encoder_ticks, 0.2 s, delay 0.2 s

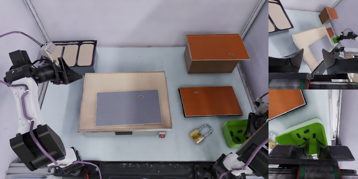R joints -46 80 43 -39 -10 -31, 173 -470 38, 31 -6 -95, -24 -97 -2, 24. L joints 28 79 79 -57 61 18, 312 310 281, 65 -65 -40, -42 -74 53, 72. Camera -169 34 937, 54 3 -84, 4 -100 -2
1520,2953,2537,1607,1929,1692,24,2367,2951,2942,1405,2739,2256,72

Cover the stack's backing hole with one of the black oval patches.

1521,2971,2498,1681,1928,1694,24,2348,2857,2780,1749,2522,2075,53
